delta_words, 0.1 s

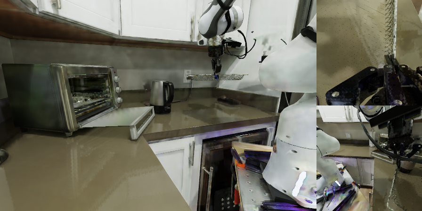R 317 33 851, 22 94 27, -9 29 -95, 4. Camera 264, 0 23 97, 100 -1 0

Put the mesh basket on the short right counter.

R right 5 down 36 away 14 tipaway 1 cw 3 tipright 1 close 4
